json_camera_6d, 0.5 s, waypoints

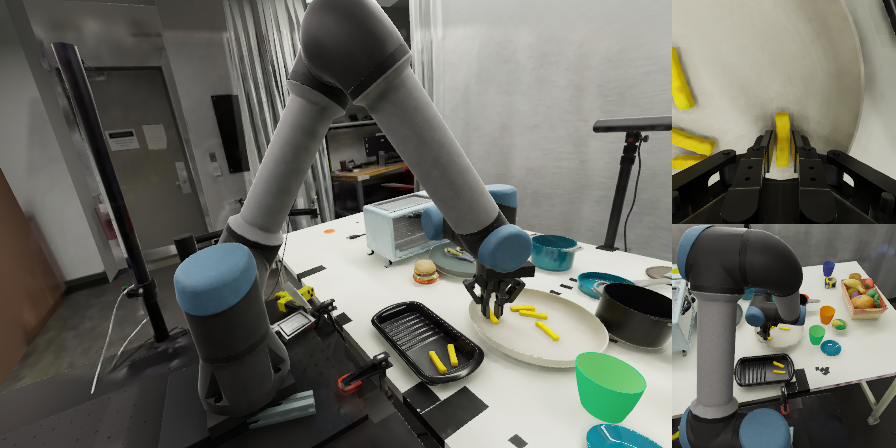R 379 209 661, 14 94 30, -98 9 17, 18. Camera 478, -14 -94 -30
{"arm": {"position": [0.379, 0.209, 0.661], "rotation": [-0.131, 0.316, -0.940, -0.982, 0.088, 0.167], "gripper": 0.018}}

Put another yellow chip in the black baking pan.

{"arm": {"position": [0.373, 0.192, 0.655], "rotation": [-0.131, 0.316, -0.940, -0.982, 0.089, 0.167], "gripper": 0.000}}
